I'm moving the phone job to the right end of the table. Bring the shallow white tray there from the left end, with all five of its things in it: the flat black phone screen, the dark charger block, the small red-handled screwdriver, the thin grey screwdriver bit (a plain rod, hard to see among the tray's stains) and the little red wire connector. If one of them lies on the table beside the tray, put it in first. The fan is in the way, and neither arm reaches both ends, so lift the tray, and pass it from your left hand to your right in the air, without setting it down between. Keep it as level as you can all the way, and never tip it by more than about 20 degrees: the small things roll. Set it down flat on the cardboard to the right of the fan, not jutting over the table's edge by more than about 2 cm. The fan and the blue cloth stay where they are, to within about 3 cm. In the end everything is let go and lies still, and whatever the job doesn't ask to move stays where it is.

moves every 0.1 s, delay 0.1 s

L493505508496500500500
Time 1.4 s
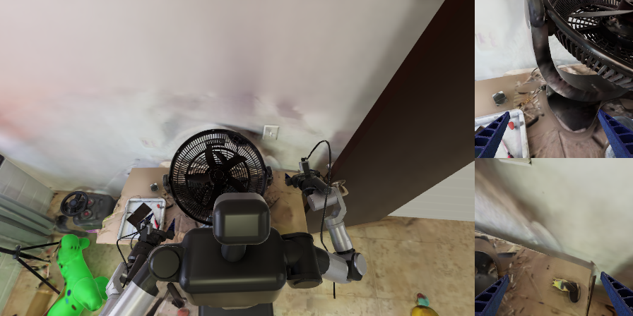C559 R572792405477557579596498529104e603766290 L416794347524527593597498475103e398731231

L485510516493500500500
L473515529489500501500
L464522538484499500500
L462523545482499501500
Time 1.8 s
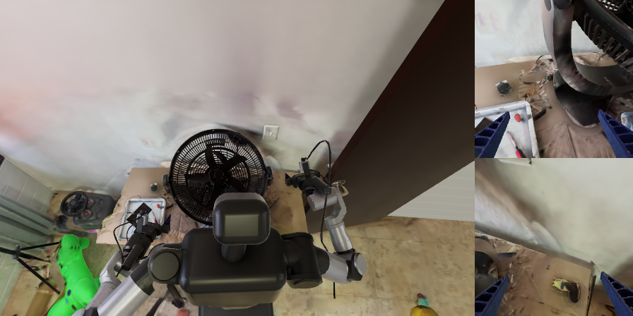C559 R572792405477557579596498529104e603766290 L406802357524543587597491478103e386728245

L462525546481498501500
L465527548479494501490
L476529542480493500490
L482516529488495501495
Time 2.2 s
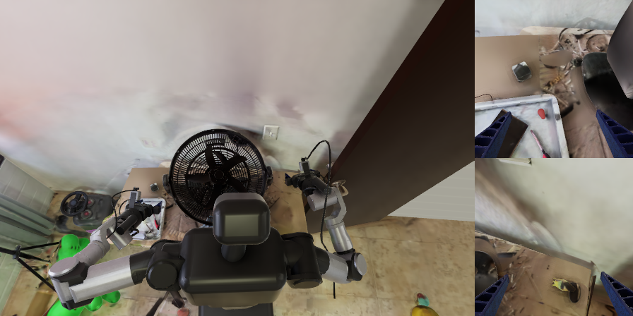C559 R572792405477557579596498529104e603766290 L393814375519567572598484489095e372719275

L486512519491495501488
L491512517491494500488
L491507516493495501494
L484513526488491502500
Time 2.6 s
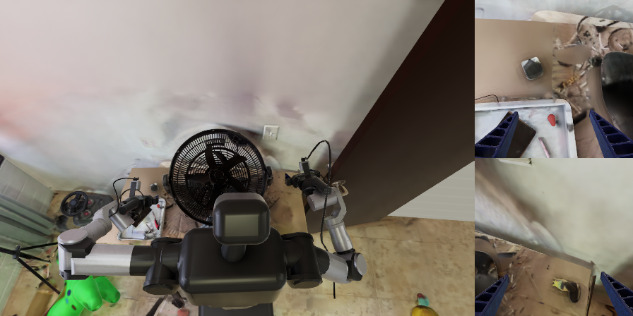C559 R572792405477557579596498529104e603766290 L388818382514576564599483498083e371718293

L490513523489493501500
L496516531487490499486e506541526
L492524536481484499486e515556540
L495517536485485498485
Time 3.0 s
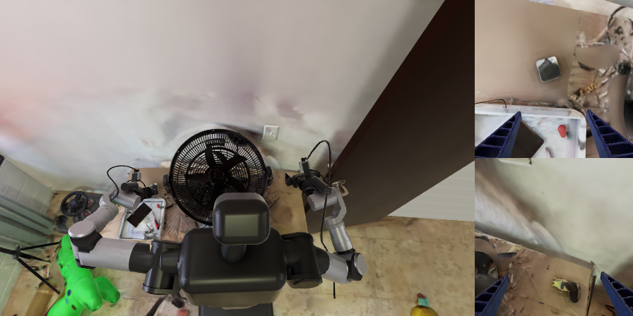C559 R572792405477557579596498529104e603766290 L384828392504589544597486519070e374729304

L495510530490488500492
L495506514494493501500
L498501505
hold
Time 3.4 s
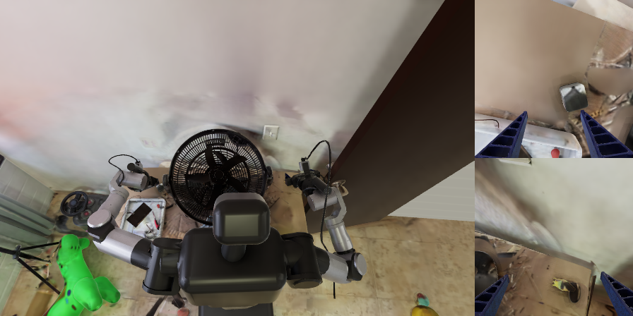C559 R572792405477557579596498529104e603766290 L383831399500593536594488531063e380739316

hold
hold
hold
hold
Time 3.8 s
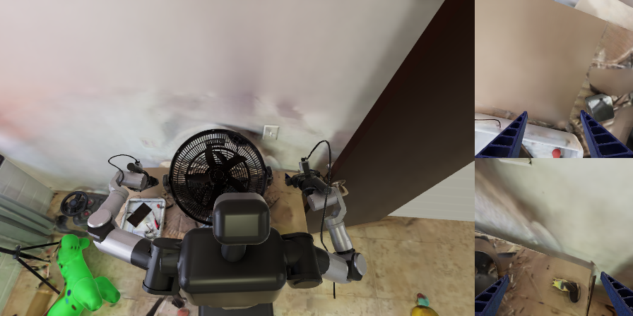C559 R572792405477557579596498529104e603766290 L383831399500593536594488531063e380739316

hold
L503500500499495497500
L505501499498489494500
L508501500496480490500
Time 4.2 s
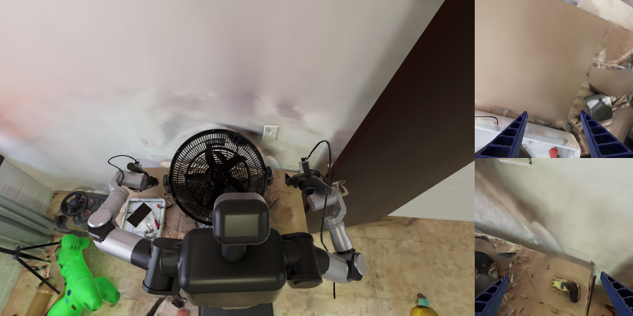C559 R572792405477557579596498529104e603766290 L384831399501594535591484539063e381740317

L510501500494473487500
L512500501493471485500
L511501501493470485500
L511501501493469485500
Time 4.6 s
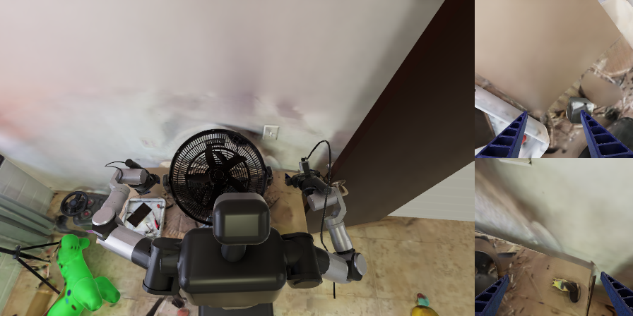C559 R572792405477557579596498529104e603766290 L389832398508596527561474575063e383742320

L511501501493469485500
L511501501493469485500
L512501500493469485500
L511501500493470485500
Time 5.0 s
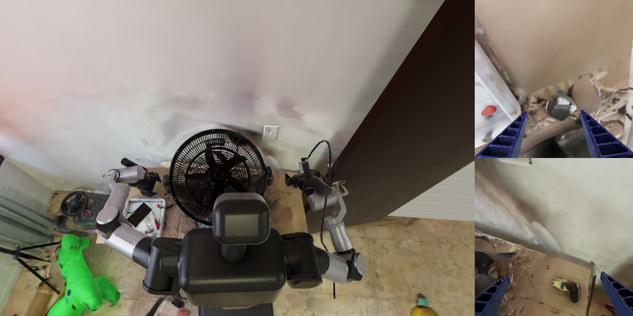C559 R572792405477557579596498529104e603766290 L394833399519595523513474596063e385745322

L511503498493470485500
L510504498493470486500e501512493
L511503498493471486500e500513492
L510501499495478489500
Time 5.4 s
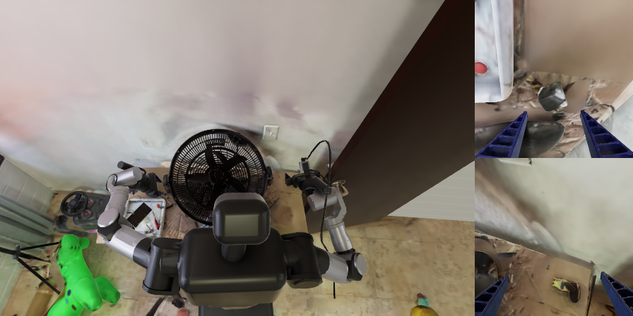C559 R572792405477557579596498529104e603766290 L399834398529593524464487593063e386748320

L506501500497486492500
L504501500499493496500
hold
hold
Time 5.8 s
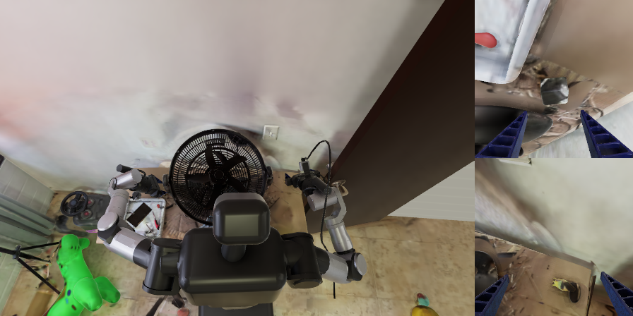C559 R572792405477557579596498529104e603766290 L401834398532591526452492587063e385750318

hold
hold
hold
hold
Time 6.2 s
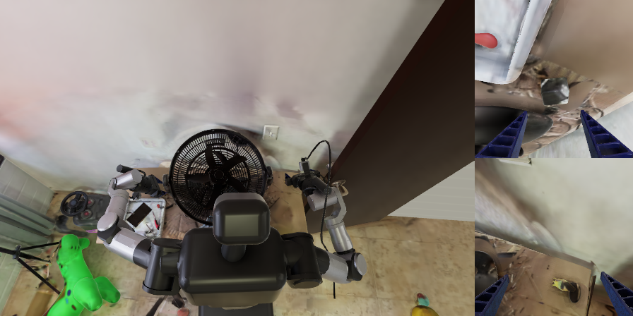C559 R572792405477557579596498529104e603766290 L401834398532591526452492587063e386750319

hold
L502506502
L504513504
L507519505499501500500
L507521506
L506517505
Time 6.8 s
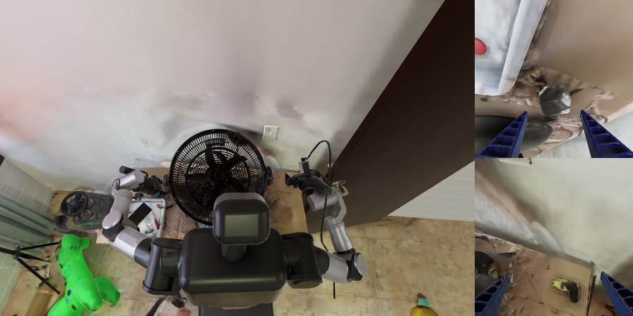C559 R572792405477557579596498529104e603766290 L403841400532591525453493588063e390753321

L504512504
L502506503500500500460
L501501501500500500460
L501499501500500500460
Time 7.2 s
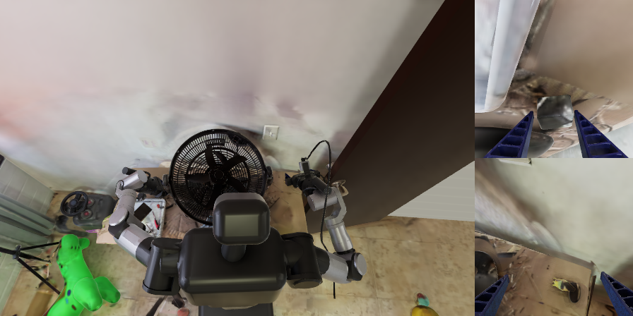C559 R572792405477557579596498529104e603766290 L404844401532591525453493588039e393755324

L501500500500500500462
L500501500500500500462
L500501500500500500462
hold
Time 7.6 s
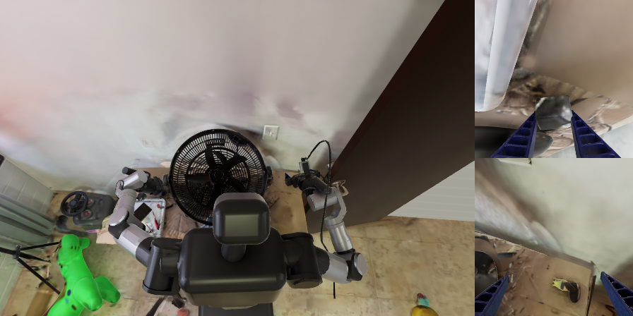C559 R572792405477557579596498529104e603766290 L404844401532591525453493588039e392754324

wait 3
L501490500
L501480500
L495470493
L491464487500499500490
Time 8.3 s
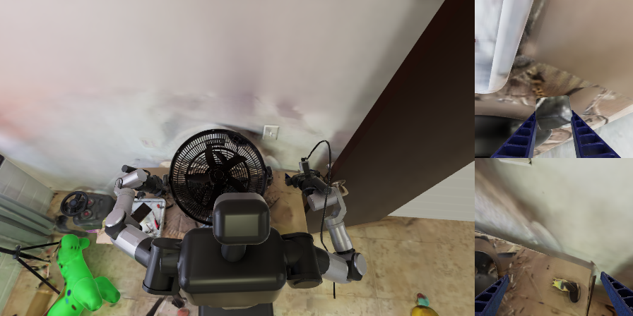C559 R572792405477557579596498529104e603766290 L404837400532591525452493588039e387751319

L478476472500495500490
L471491458500492500490
L464501449499491500490
L466501451499491500490
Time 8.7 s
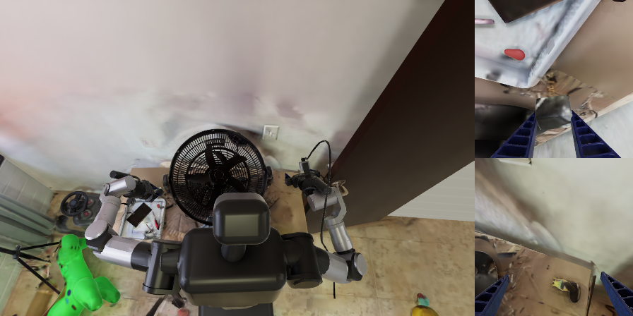C559 R572792405477557579596498529104e603766290 L392830386530591529443493582039e377743304

L463502451499491500490
L464501451499491500490e490482458
L462501451499490500490e493482460
L464500452499490500490
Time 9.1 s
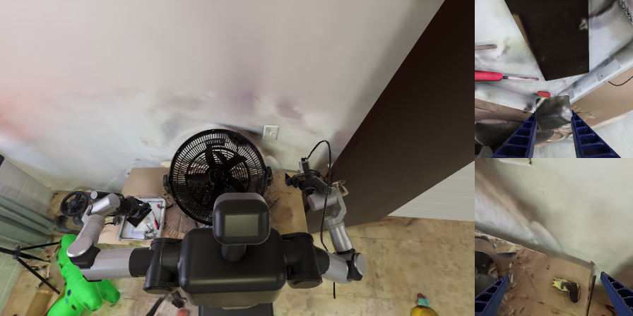C559 R572792405477557579596498529104e603766290 L378830366526591533432494573039e372735287

L462501451499490501490
L463501451499491500490
L469510458499492500490
L474519468499493500490
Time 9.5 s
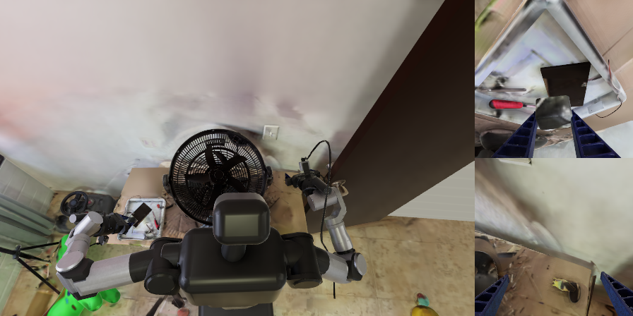C559 R572792405477557579596498529104e603766290 L364832347522591535423494563039e372731276

L487524484499496500490
L495525495
L500518502
L500513501
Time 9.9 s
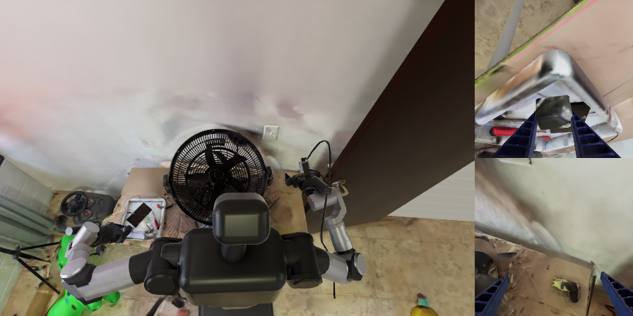C559 R572792405477557579596498529104e603766290 L360841343521591535421495560039e374737273

L500506501
hold
hold
hold
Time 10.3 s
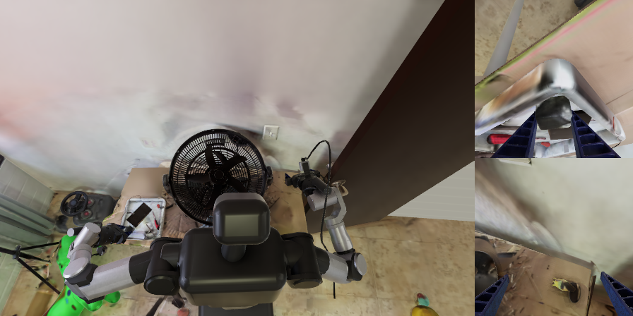C559 R572792405477557579596498529104e603766290 L360843343521591535421495561039e374739274

hold
L500500500500500500514
L500500500500500500511
L500500500500500500509
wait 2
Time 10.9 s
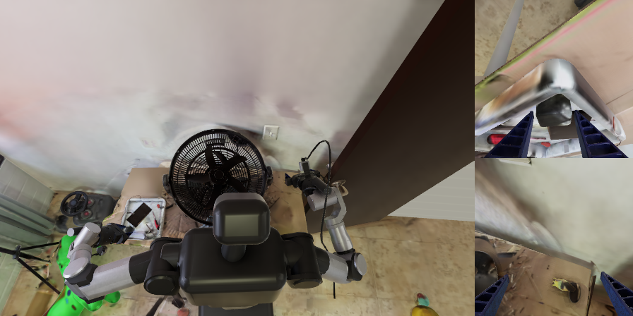C559 R572792405477557579596498529104e603766290 L360843343521591535421495561049e374738273

hold
L497490496
L495479492
L497473487498505504500
L501471484496511507500
L510483488494517510500
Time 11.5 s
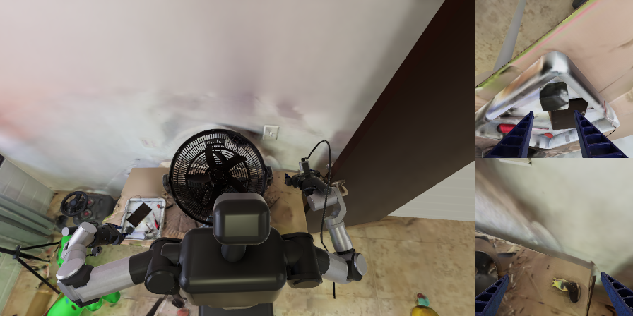C559 R572792405477557579596498529104e603766290 L359833338518593531426492566049e372728273

L516497491492521512500
L521502492491522512500
L520503491491522513500
L521503490491523513491
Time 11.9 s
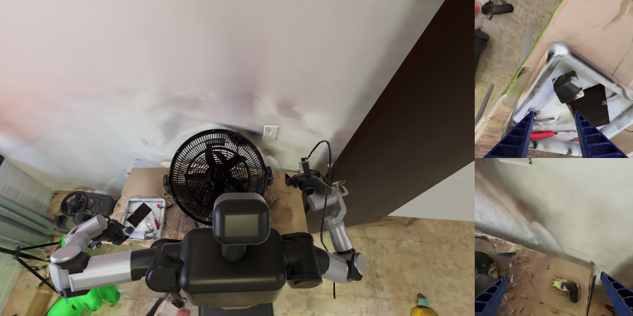C559 R572792405477557579596498529104e603766290 L365832336506599516452489587049e371716280

L521503490491523513491
L521501493491523513487
L522501495492522512491
L519501498494517509490
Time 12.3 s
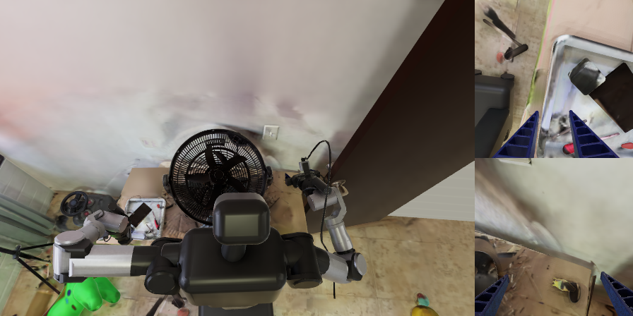C559 R572792405477557579596498529104e603766290 L371833332488599502485496599033e371712287

L516501498495513506494
L509500500498507503500
L505500500
hold
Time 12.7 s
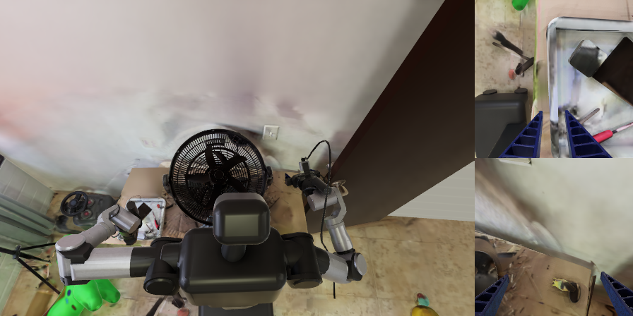C559 R572792405477557579596498529104e603766290 L375833332482598500497499600027e371718286

hold
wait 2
L504507499
L507514500
L505521501
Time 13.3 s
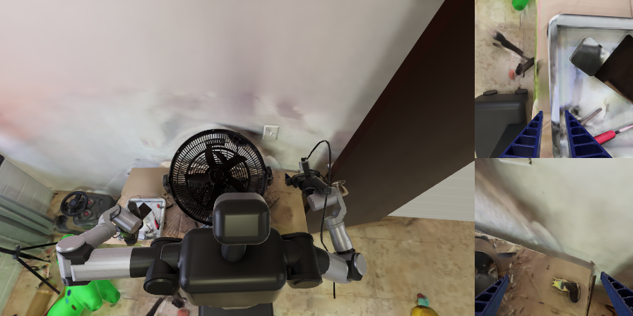C559 R572792405477557579596498529104e603766290 L377836332482598500497500600027e371722286

L500524502
L498520501
L498514501
L498506501500500500473
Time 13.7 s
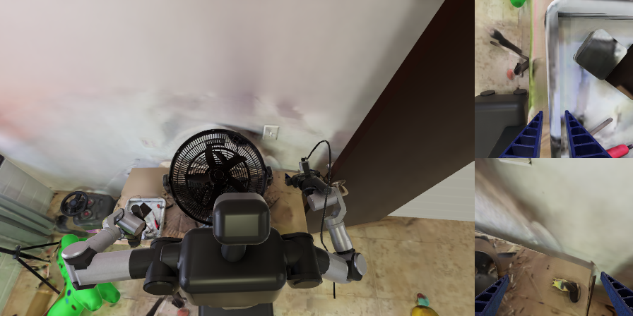C559 R572792405477557579596498529104e603766290 L377844332482598500497499600027e371731284

L499502501500500500473
L500500501500500500487
L500500501500500500488
L500500501500500500488
L500500501500500500488
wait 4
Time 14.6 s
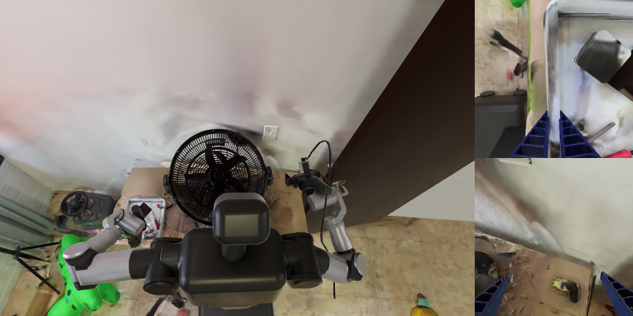C559 R572792405477557579596498529104e603765290 L376844332482598500497500600013e371730284

R500497498499500500500 L500491499
R500494496498501500500 L500483497500501500490
R501487494497501499494 L499467495
R500484493495501498494 L499456491500502500490
R500479491494501498491 L499455492500504500490
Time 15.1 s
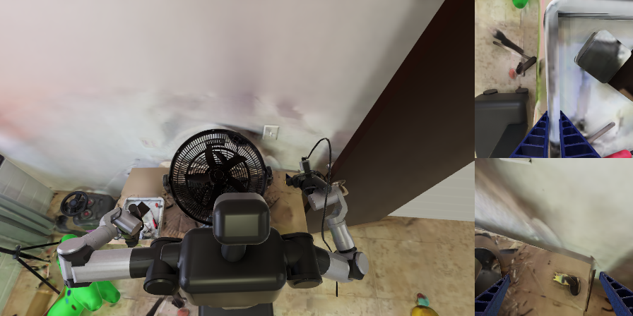C559 R572789402479562576596499527098e605763292 L376832330482598501498499600013e374713290

R500485494497500499493 L501467491
R501483494497501499500 L499458485
R500477486492502499492 L498442483499501501490
R500467485491502497492 L495434487500503502490
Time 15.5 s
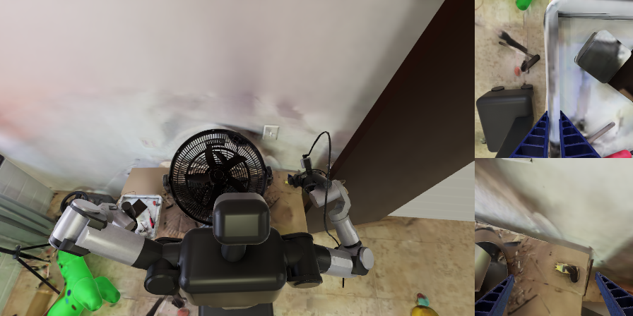C559 R572782397481569570597501525089e609756298 L376812326483599501502500600013e387682301

R500467484491503497488 L497436486
R498467484491503497491 L499433488501501500490e528465434
R495467484490502497487 L501434492502503500490
R493468484490502498491 L503436492502504500490
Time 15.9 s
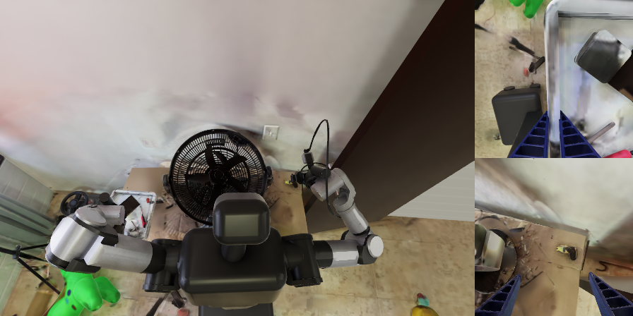C559 R571769389487580559598501521073e614740308 L375785320482598500506501600013e403665284

R491470484490502498488e508440514 L510439495502507500490
R489472484490502497492e506432509 L516442499502510501490
R488474485490503497488 L527454507502515501490
R483475485490503498492 L534465512501519501490
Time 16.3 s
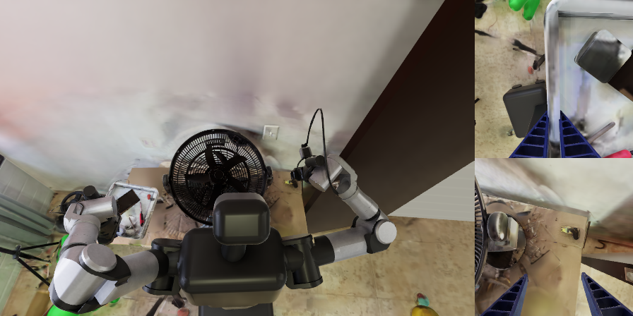C559 R566757382491589545598502517057e614720316 L383762319483598504521500598013e413661266

R479477486491502497489e486469525 L542480515500521500490e497508483
R475479487492501498492e482476529 L544489520501521500490e488509492
R473483488493501498491 L547496523501522500490
R469486490493500499494 L547499524500522501490
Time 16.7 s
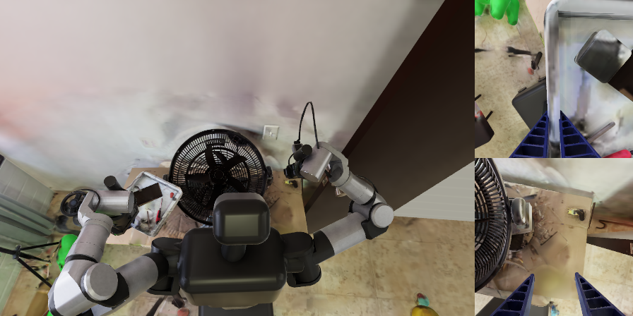C559 R556749375495594534599501514044e607708327 L401756327485598510550499587013e413663262

R467488491494500499492 L549500524500522501490
R468490492495501498495e477474519 L550500525500521500490e487497531
R467494492495500498494 L550501527499521500490e490496540
R466495494495500499500 L551500528500522501490
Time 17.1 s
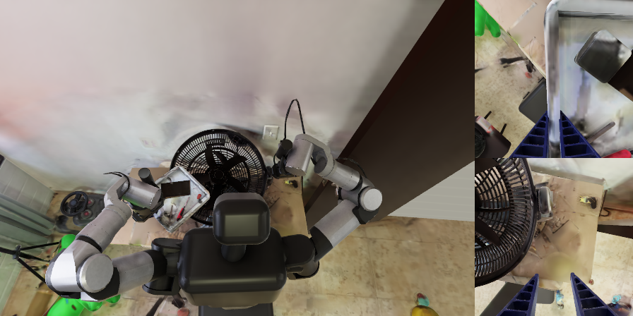C559 R542745371497597525599500513036e597702337 L422756337489598513574500567013e410661274

R466497495496500499495 L554500530500522500490
R466499496497500499500 L554501530500521500490
R469500495497500500500 L555501532500521500490
R472500496497500500500e479485507 L557501532500521500490
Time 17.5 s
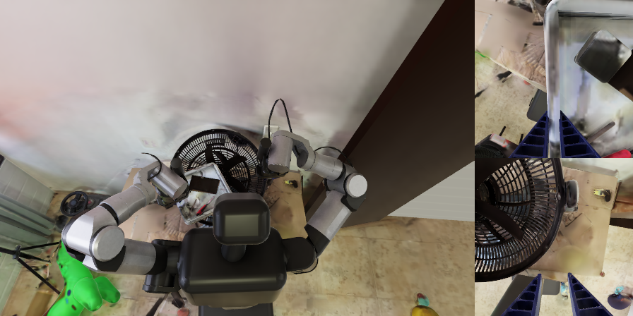C559 R528744369497598520599500513031e586697345 L444756350493598516591500540013e416658292

R477500498e483482503 L553500529500519500490
R482500499499500499500 L548500526500517500490e520505540
R486500498 L535501519500511500490e510507532
R490500499 L525501512499507499490
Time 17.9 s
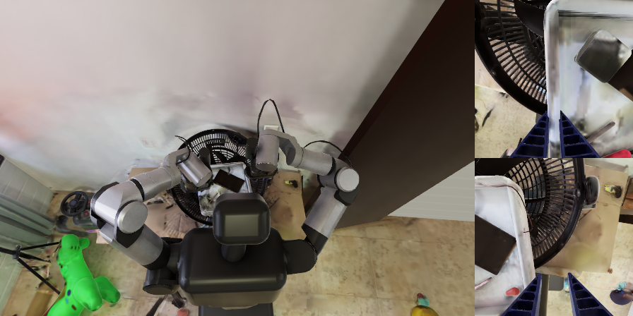C559 R520745368498598518599500513031e580693346 L463756361497598518598500518013e426657306

R495500500e497489496 L512501506499504500490
R498500500e500490495 L504501502
hold
hold
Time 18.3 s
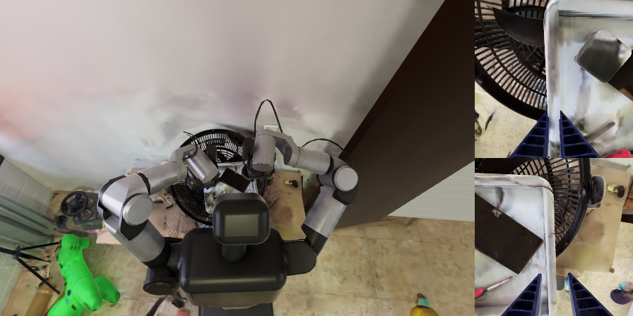C559 R518745367498598518599500513031e578691346 L466756363498598517599500515013e427658310

hold
R498507499
R497515497
R498523498
R499527501e503502500
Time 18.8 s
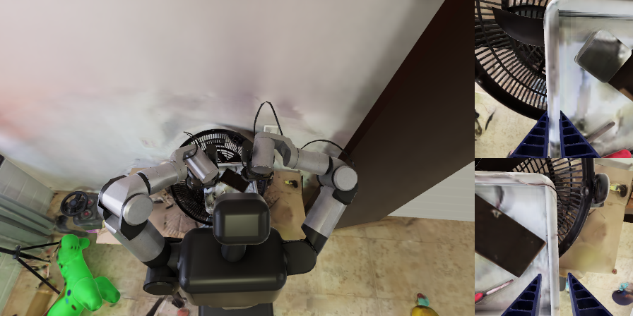C559 R517750367497598518599500513031e579692347 L466756363498598517599500514013e427659310

R499522501e502499498
R502514502
R501507501499500500469
R501503500499500500469
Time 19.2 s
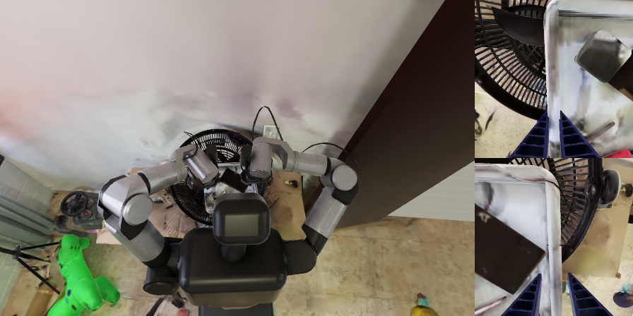C559 R517756368498598517599500513016e579693347 L466756363498598517599500514013e427659310

R500501500500500500484
R500500500500500500488
R500500500500500500488
R500500500500500500488
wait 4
L501499500500500500514
L501499500500500500512
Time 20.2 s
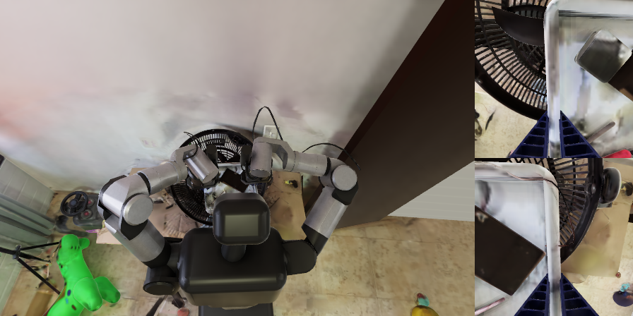C559 R517756368498598517599500513012e579693347 L466756363498598517599500514014e427658310

L500500500501500500509
hold
hold
hold
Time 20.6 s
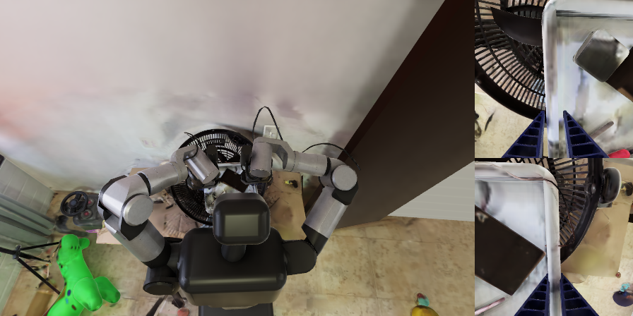C559 R517756368498598517599500513012e579693347 L466756363498598518599500514023e427658310

L499484501
L500469501
R508500496 L484467499
R516500493 L465472496e460507485
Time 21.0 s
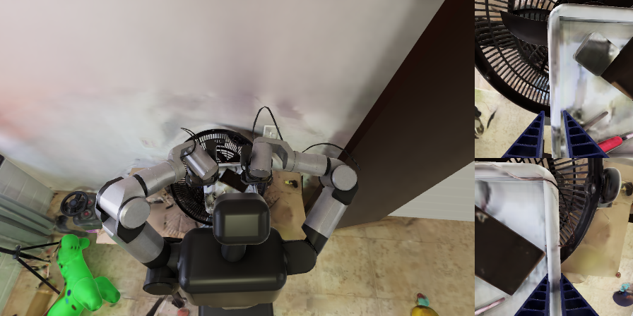C559 R519756367498598517599500513012e582693345 L463747362498598518599500514023e421659306

R529500486500501500490 L449486492e449514485
R539500480e537495469 L443496490
R550500476500502500490e546496456 L451501490
R558500473 L463501493
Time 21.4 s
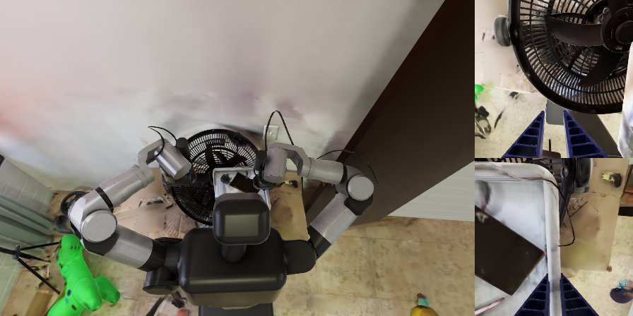C559 R535756360498599517599500511012e595693332 L441743359497598518599500515023e405664300

R560500471500502500490 L481501496
R559500472 L496501499
R558501472501503500490
R558501471501503500490
